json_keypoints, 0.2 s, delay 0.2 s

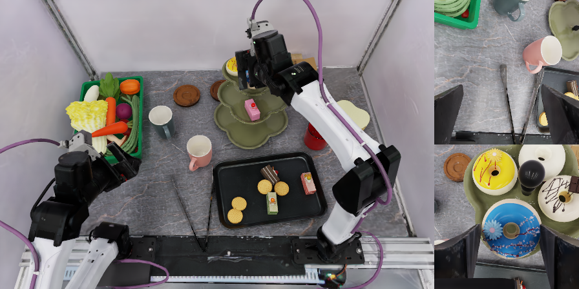R 429 -93 308, 81 22 -54, 27 -96 1, 68. L 176 267 230, 83 -8 -55, 22 -87 45, 92. Camera -167 -26 940, 50 5 -86, 2 -100 -5
{"right": {"points": [331.9, -119.9, 373.1, 417.4, -50.9, 307.8, 441.0, -135.8, 308.4]}, "left": {"points": [75.9, 276.3, 296.6, 187.8, 218.7, 255.5, 163.4, 315.8, 205.4]}}

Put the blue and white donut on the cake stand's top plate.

{"right": {"points": [337.0, -118.5, 354.7, 426.3, -57.0, 292.1, 445.3, -125.7, 292.4]}, "left": {"points": [75.8, 276.4, 296.5, 187.8, 218.8, 255.4, 163.4, 316.0, 205.4]}}
